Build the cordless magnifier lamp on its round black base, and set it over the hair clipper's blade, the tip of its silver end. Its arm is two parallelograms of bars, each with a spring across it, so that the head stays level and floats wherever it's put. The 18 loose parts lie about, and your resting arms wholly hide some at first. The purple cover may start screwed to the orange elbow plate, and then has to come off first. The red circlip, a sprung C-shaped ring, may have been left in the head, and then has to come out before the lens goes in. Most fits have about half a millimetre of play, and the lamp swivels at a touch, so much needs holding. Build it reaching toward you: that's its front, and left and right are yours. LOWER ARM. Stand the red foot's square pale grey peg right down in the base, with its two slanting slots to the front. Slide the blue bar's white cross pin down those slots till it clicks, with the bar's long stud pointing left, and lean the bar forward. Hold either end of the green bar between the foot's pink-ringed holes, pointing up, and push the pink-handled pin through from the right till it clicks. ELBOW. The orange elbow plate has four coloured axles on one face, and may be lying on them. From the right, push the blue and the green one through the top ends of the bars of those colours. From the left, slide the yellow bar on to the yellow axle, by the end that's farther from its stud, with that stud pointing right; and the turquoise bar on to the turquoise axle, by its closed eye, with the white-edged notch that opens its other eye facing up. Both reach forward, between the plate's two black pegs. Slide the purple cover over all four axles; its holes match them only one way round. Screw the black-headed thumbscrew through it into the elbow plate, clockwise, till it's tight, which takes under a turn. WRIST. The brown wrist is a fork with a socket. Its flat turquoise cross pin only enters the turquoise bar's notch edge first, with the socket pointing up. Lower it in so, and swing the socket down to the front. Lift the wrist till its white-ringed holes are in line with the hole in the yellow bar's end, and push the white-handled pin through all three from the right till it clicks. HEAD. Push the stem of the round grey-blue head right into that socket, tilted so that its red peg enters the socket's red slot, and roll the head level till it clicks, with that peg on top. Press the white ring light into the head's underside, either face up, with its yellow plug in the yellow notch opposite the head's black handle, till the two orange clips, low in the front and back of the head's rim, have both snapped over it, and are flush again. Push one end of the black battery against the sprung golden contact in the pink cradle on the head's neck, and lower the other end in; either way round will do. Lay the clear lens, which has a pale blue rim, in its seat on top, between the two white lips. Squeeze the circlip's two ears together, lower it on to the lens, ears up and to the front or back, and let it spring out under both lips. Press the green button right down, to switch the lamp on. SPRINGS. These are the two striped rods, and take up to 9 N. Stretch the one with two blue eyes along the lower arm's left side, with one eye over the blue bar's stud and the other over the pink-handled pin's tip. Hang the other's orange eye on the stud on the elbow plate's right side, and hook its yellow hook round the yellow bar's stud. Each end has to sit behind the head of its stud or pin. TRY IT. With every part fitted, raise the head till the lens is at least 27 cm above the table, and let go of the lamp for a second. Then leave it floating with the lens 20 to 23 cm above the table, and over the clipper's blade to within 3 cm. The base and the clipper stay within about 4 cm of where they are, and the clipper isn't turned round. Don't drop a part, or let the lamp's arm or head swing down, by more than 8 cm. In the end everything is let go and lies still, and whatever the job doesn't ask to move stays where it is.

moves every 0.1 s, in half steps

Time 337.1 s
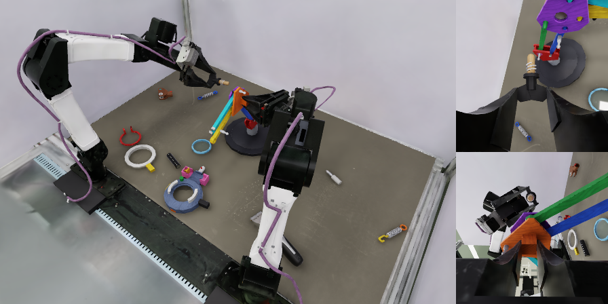C547 R511639433436501577500600499021 L485633455592534481464556426043

L510508431499534516490
L502518439493526513490
L500516451492520511490
L502508462494516509490
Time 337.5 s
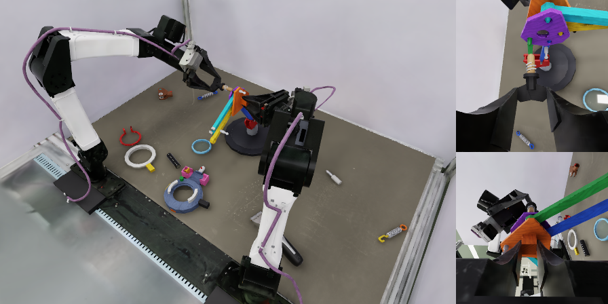C547 R511639433436501577500600499021 L487634450589538474456555429043

L503502464495514505490
L503500466495514505490
L502502468495512505490
L502502472495510505490
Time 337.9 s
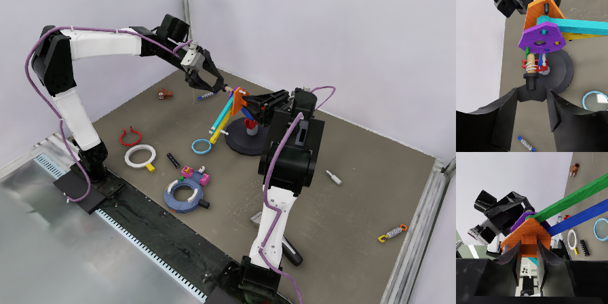C547 R511639433436501577500600499021 L489633447588538471453555431043

L497506477495508505490
L494508480495508505490
L491508486495506505490
L491508486495506505490
